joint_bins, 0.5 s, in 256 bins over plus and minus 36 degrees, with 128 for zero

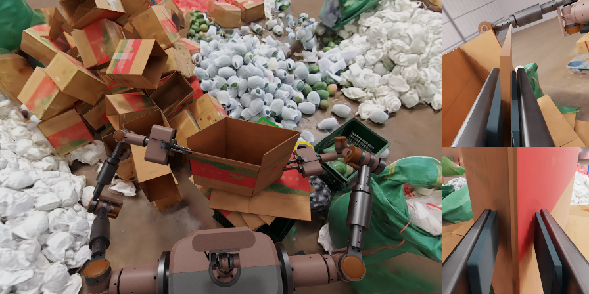R joints 8 65 -79 -54 57 -99 45, 478 -324 873, -14 99 -5, 99 14 0, 20. L joints -145 -72 123 -87 54 -75 -97, 427 108 1126, -32 -95 1, -84 28 -47, 3. Camera -119 12 1940, 56 -3 -83, -6 -100 -1

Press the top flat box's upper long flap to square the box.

123 132 129 140 126 118 134 80 126 116 135 133 129 126 130 0
